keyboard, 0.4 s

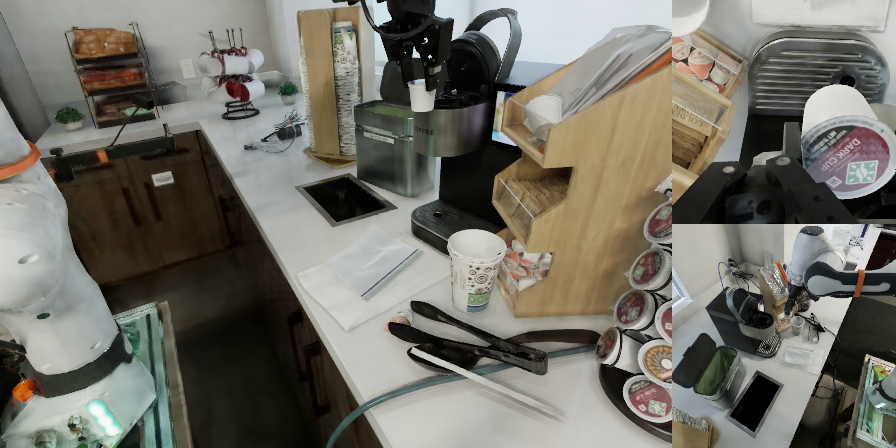R 127 125 665, 17 98 8, -54 2 84, 49. Camera 479, -4 49 87, 100 8 0

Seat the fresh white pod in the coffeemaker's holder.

> d29 r7 w45 x10
